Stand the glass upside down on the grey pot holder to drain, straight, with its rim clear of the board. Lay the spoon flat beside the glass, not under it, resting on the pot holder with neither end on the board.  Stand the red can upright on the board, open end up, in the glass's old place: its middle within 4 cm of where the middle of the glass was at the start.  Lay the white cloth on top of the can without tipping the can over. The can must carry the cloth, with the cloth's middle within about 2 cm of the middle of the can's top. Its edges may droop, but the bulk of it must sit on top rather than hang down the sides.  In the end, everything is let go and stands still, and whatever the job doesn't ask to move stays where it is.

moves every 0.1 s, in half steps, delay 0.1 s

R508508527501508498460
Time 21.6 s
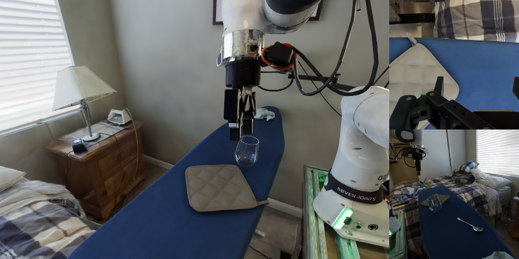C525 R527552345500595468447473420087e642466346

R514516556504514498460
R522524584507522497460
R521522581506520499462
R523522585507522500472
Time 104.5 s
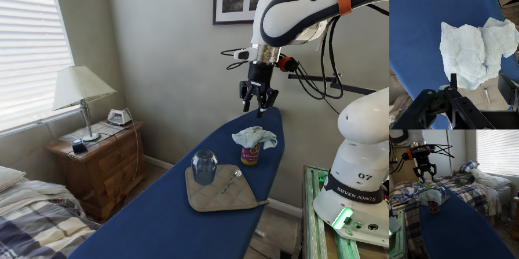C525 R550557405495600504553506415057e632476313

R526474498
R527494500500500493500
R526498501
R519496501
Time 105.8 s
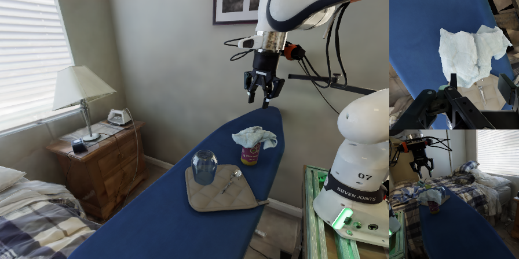C525 R554551405497600505553505415057e634478310

hold
hold
hold
hold
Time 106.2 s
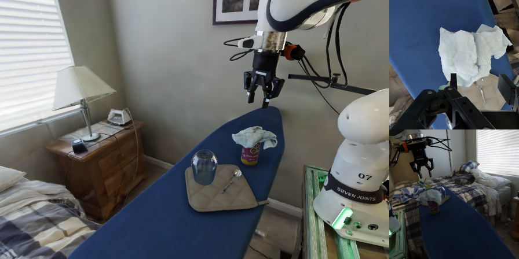C525 R554551405497600505553505415057e634478311

hold
hold
hold
hold
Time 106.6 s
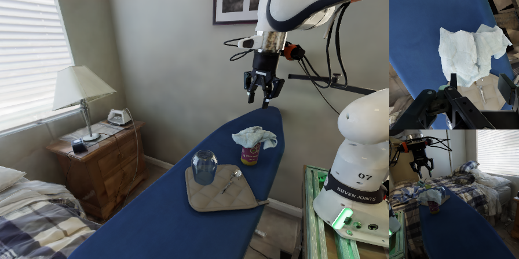C525 R554552405497600504553505415057e634478311

hold
hold
hold
hold
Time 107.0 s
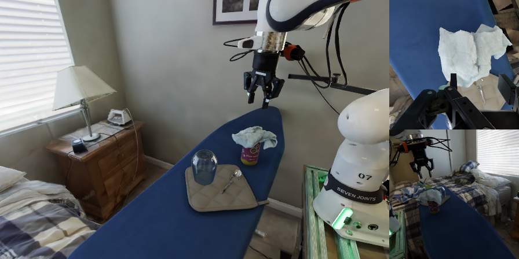C525 R554552404498600504553505415057e634478311

hold
hold
hold
hold
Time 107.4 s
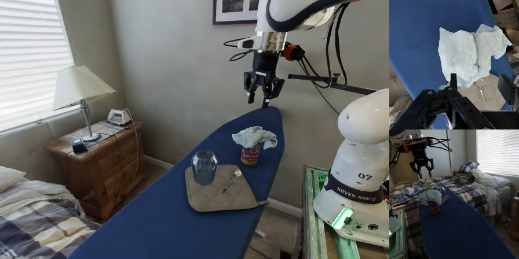C525 R554552405498600504553505415057e634478311

done
